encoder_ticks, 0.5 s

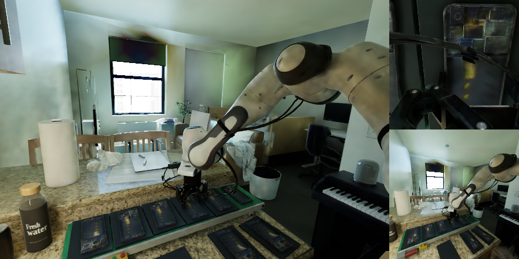R joints -17 48 28 -103 -34 142 -147, 625 107 62, -1 -1 -100, -2 -100 1, 75. Camera -20 470 547, 85 -48 -20, -48 -87 4
1858,2598,2365,880,1663,3661,376,75

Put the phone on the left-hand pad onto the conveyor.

1851,2602,2373,883,1663,3662,368,62
